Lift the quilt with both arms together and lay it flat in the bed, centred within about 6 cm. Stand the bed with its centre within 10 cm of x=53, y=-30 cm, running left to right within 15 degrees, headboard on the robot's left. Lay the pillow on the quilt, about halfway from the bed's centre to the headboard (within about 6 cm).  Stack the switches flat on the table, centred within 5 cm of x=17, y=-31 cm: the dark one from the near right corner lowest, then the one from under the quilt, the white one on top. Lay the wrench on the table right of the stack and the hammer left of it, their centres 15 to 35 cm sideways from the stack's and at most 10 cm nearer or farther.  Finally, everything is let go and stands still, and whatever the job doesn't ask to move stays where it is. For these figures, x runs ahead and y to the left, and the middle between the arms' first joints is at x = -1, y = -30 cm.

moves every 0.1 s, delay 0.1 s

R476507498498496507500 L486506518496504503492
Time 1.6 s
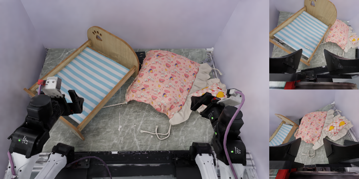C559 R578673338502527596592537488087 L441670337517541590597478492087

R453515496495492514500 L472511536492509506492
R433522495493489520500 L462515552489514509487
R442525497491498523500 L472511558490525509492
R455525504490508524500 L482501559496533509487
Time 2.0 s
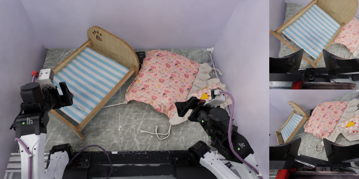C559 R557678334473532591588546510087 L427679347509557582598482502075

R452520507491508527500 L478493559500531510491
R443513506493504530500 L471492559501528511486
R435508505494500532500 L467493559500526511492
R429506504495497533500 L466499556497524511487
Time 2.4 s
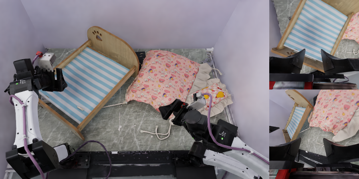C559 R541689334466539585579561503087 L417684366523568570597487480060

R425504502495495534500 L466506552494523510492
R422501500495492536500 L470512548492522510488
R418498498494490537500 L473516546491521509493
R416495496494488538500 L478525543490519508493
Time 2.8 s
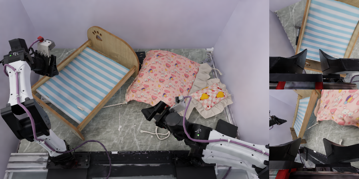C559 R520700334453539579565576501087 L405688387528576559592496462046

R415491495494487540500 L480532541489518508500
R416490498495487540500 L484539539488517509500
R419487501495487541500 L487542539488516509500
R422487509497488540500 L498528523491513506500
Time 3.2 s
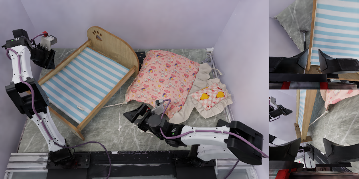C559 R498712334438537570549587497087 L394700404528583547586499449042

R425486514498489538500 L506513505493509503500
R424481522500489539500 L510497489495505500500
R427479530501491538500 L508485491499503500500
R449471524502493532500 L507484495
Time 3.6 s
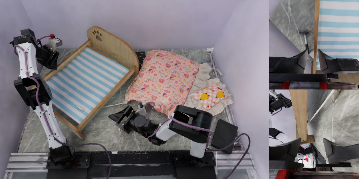C559 R477726337426529560531595493087 L393710408528588538582498443042

R471465512503495524500 L506484497
R487458503504497518500 L506486498
R492461502504498514500 L506488498
R494468503503499511500 L505492499
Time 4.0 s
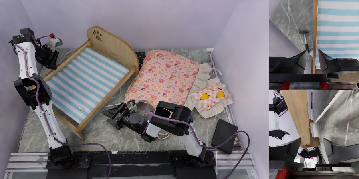C559 R469725341420517558516598493087 L394708407528588537581498442042

R494472503503499509500 L504492499
R495475504503499508500 L502493500
R496479504502500506500 L501495500
R498484503502500504500 L501498500
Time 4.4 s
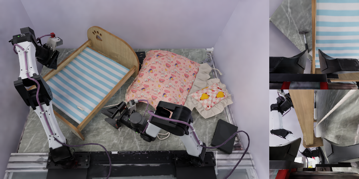C559 R467721341419512557510599494087 L395706407528588538581499441042

R500491502
R500497501 L501503500
R500503500 L501503500
R500504500 L501503500
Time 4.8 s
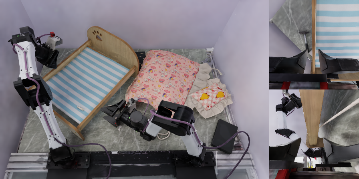C559 R467717342418508557506600496087 L395705407528588538581499441042

R500504500 L500503500
R500504500 L500502501
R500504500
R500504500
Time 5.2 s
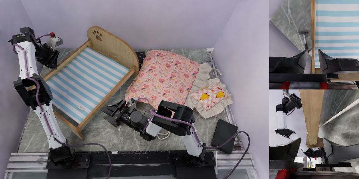C559 R467717342418508557506600496087 L395705407529588538581498441042

R500504500
R500504500
R500504500
R501504500
R501504500
R500504500
R501503500
R501503500
R500502500
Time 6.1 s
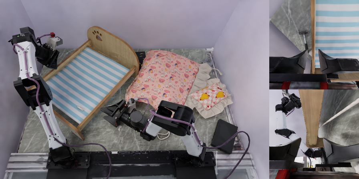C559 R467717342418508557507600496087 L395705407529588538581499441042

R500502500
R501502500
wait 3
L499502500
L499502500
R494501505 L502510503
R487501510 L504518506
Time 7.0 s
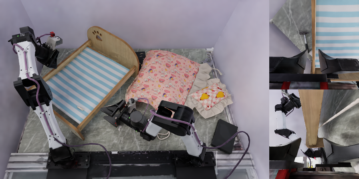C559 R467717342418508557507600496087 L395705407529587539581500441042

R480501514 L507526508499500500494
R478504516 L510530508498500499494
R478510514 L511530509498500500494
R479513514498500497500 L509527510
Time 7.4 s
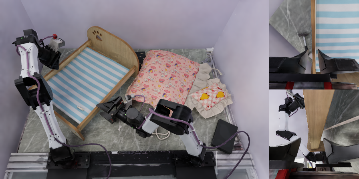C559 R461715347419505558505600497087 L397711410530587539580499440037

R485512509498500497500 L506522507
R492511504498499497500 L503518502
R498510500498499497460 L500514499497498500465
R499508500498499498460 L500514497496498500465
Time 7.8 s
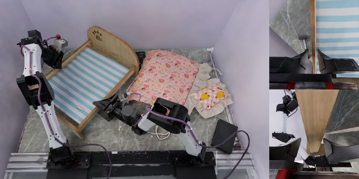C559 R457716349419507558506600497081 L399713413530586541580501439029

R499506500499499499460 L500515495496498500479
R498499500500499501460 L497514497497499501488
R498499500500499501460 L497514498497499501488
R498499499500499501460 L497514497497500501488
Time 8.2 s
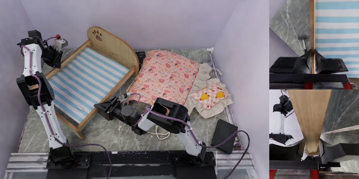C559 R458718349419510558508600495050 L399713412530586541581500441013

R498498499 L496512495497499501490
R498496498 L494511492497498501490
R498495497500497501490 L490509488497496501490
R498494496500496501490 L486508483496495501490
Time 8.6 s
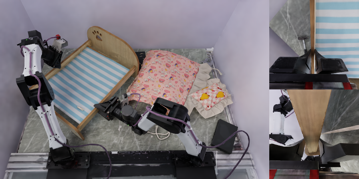C559 R458718349419510558508600495050 L399713412530586542581500442013

R498494495500494501490 L482508476495493501490
R498494495501493501490 L479508470494492500490
R499494495501491501490 L473508463493488500490
R499493496501490501490 L467507459492485501490
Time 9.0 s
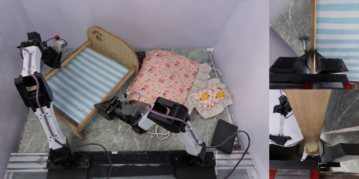C559 R457718349417510555508599494050 L399713412530583546582502442013

R498493499502489501490 L461507455490482501490
R497494504502490501490 L457507453489481502490
R500500500500500500490 L500500500500500500490
R500500500500500500490 L500500500500500500490
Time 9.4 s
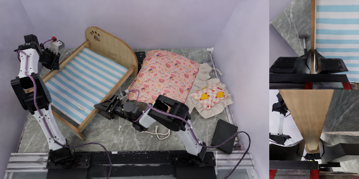C559 R457718349412510546508600494050 L397713410530581549584502445013

L501499503
R502500502 L497500500
L497500500
L497500500
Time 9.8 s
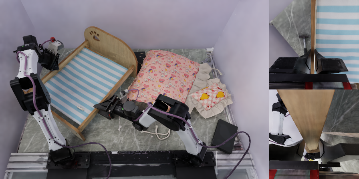C559 R457718349411510545508600494050 L397713409530581550584502446013

R503497500 L496498497
R506495499500501500490 L496495493499498501490
R510493498500499500490 L495493487499496501490
R514491496500498500490 L495491481499495501490
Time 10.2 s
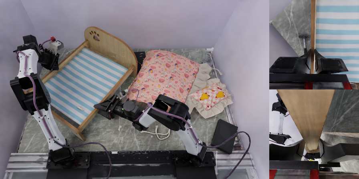C559 R457718349411510545508600494050 L397713409531581549584501446013

R518489494500495500490 L494489473499493501490
R522487493500493500490 L494487467499491501490
R521486493500491500490 L492487462498489502490
R520487493500490500490 L488487459498487502490
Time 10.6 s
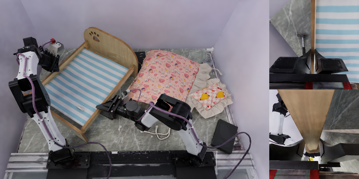C559 R461718347410510542509599495050 L398713406530581551586501448013

R518486496500489501490 L486487460498486502490
R518486500500489501490 L485486461499485502490
R515486507501489501490 L483486465498485503490
R513486513501489501490 L482486467498485503490
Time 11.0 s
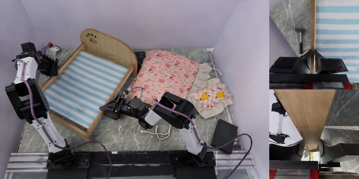C559 R465718346406511532510599495050 L398713399526580553589500455012

R508486519500490501490 L478486470498485503490
R502486523500490502490 L473486471499484502490
R497485526501491502490 L469486472499483502490
R495486529501491503490 L467486472499483503490
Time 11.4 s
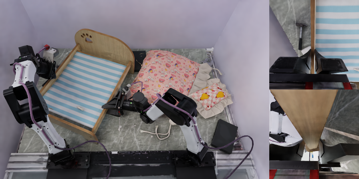C559 R466718348403512520512599496050 L395713394521581555593500464012

R494485531500492503490 L468486475499484502490
R494485533500492503490 L469486477499484502490
R495485535500493503490 L473486479499484502490
R498485536500494503490 L477486480499484502490
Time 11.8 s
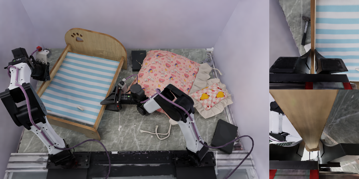C559 R464718354401512507512599497050 L387713391514582556597500475012

R501485536500494503490 L482486481499485502490
R503485535500496503490 L486486482500486502490
R504485532500497503490 L489486483500487502490
R505487528500498502490 L491489483500488502490
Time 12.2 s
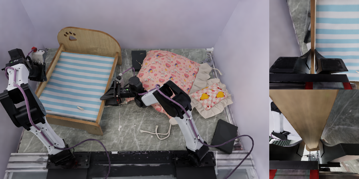C559 R463718360401511497511599498050 L384713390509582557599501484012

R505489526500499502490 L492491483500488502490
R505491525500499502490 L493493484500488502490
R504492522 L493493484499489502490
R504495520500501502490 L493496485499489501490
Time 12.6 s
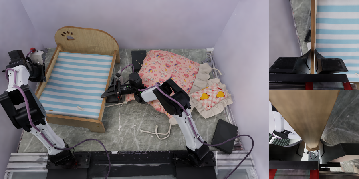C559 R464718362401510490510599498050 L383713390505581558599501489013

R505497519500501501490 L494499485498489501490
R505498519 L494500485498488501490
R505498519 L494500485498489501490
R505498518500504500490 L494500485497489500490
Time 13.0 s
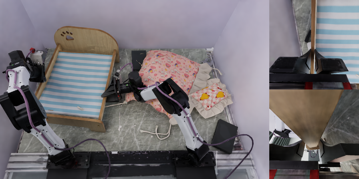C559 R464718363401509486509600498050 L383713390504581559600502491013

R505498518500505500490 L494500485497490500490
R505498518500505500490 L494500485496490500490
R505498518500505500490 L494500485496490500490
R505498518500505500490 L494500485496490500490
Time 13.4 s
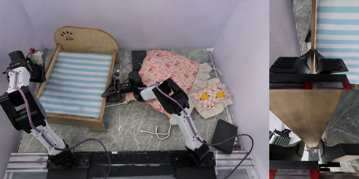C559 R464718363401508485509600498050 L383713389503580560600502492013

R504498516500505500490 L494500486496491500490
R502499513500505500490 L495500488497493500490
R501498510499505500490 L495500491497496501490
R499499505499504500490 L495500494498498501490
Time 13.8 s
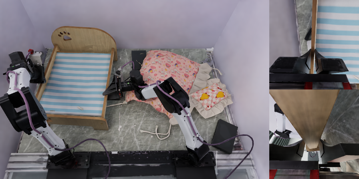C559 R465718366401508488508600500050 L383713387500581558600501499013

R497499501 L495500496
R497499499 L496499497
R497499499 L496499498
R497499499 L495499499
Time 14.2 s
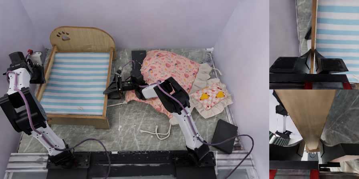C559 R466718368401508489508600500050 L383713387499582558600501501013

R497499498 L496499499
R498499497 L497499500
R499499496 L498498501
R499499495 L499499502
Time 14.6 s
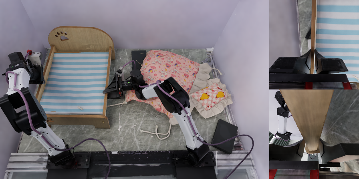C559 R465718369401508492508600500050 L382713386498582557600501502013

R499499494498497499490 L500499502
R500499494498497499490 L500499502
R500499494498497499490 L500499502
R500499494498497499490
R500499494498497499490
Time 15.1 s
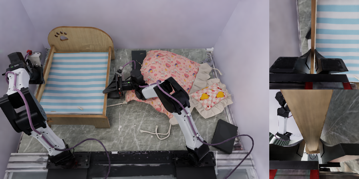C559 R465718369401508492508600500050 L382713386498582557600501502013

R500499494498498499490
R500500494498498499490
R500500495
R500500495498498499534 L500499501500501501527
R500500495498498499534 L500499501500501501527
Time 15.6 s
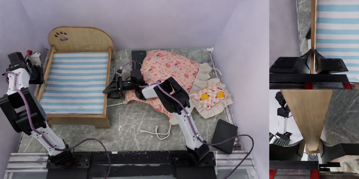C559 R465718369401508492508600499050 L382713386498582557600502501013

R500500495499498500531 L501499502500501500524
R500497495506497502500 L509495513505503497500
R501496496508497503500 L511494516507504497500
R501496497509497503500 L510494516507503497500
